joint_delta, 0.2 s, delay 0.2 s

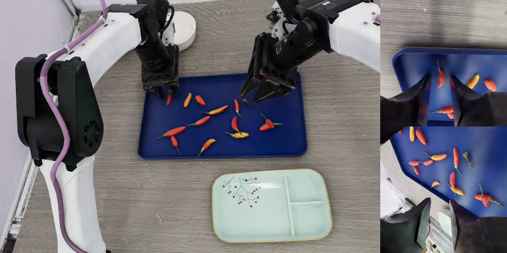R joints 29 132 111 -44 -32 39, 391 40 90, 6 65 -76, -2 -76 -65, 28. L joints -8 131 105 -54 -2 -12, 442 242 19, 17 2 -99, 8 -100 -1, 29. Camera 0 0 704, 44 22 -87, 10 -97 -20

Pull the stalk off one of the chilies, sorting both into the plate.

L500501488509502500497
